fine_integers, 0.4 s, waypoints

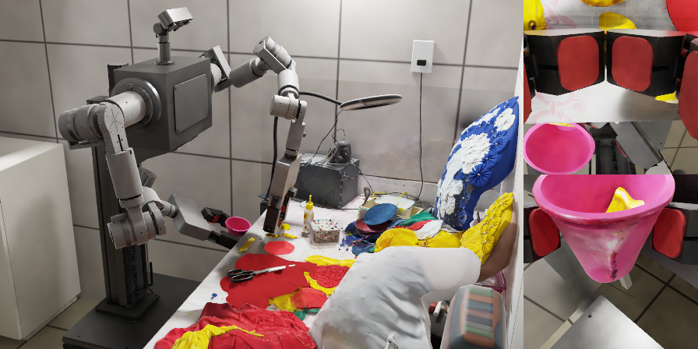R 196 121 -53, 52 68 -51, 67 -70 -25, 56. L 350 56 0, -19 -9 -98, -1 -100 9, 1. Camera 939 -1679 890, -32 88 -34, 94 34 0
19600,12054,-5348,-22175,-7130,-10826,5604,35008,5579,5,30391,-250,-2889,136

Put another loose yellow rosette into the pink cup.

19588,12083,-5346,-22178,-7124,-10799,4514,35025,5573,-351,30388,-201,-2814,0
